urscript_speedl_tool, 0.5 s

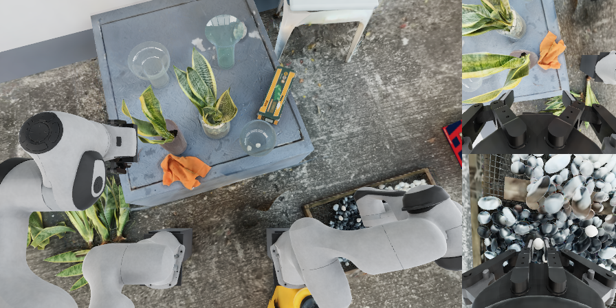R 670 1315 16, 0 100 0, 44 0 -90, 19. L -316 673 196, -2 98 20, 2 20 -98, 85. Camera 1394, -2 97 26, 100 2 0

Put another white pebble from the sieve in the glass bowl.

speedl(in_tool([-0.027, -0.059, -0.172, 0.00, 0.00, 0.00]), a=5) # right
rq_move(254) # right
speedl(in_tool([0.000, 0.000, 0.000, 0.00, 0.00, 0.00]), a=5) # left
rq_move(0) # left
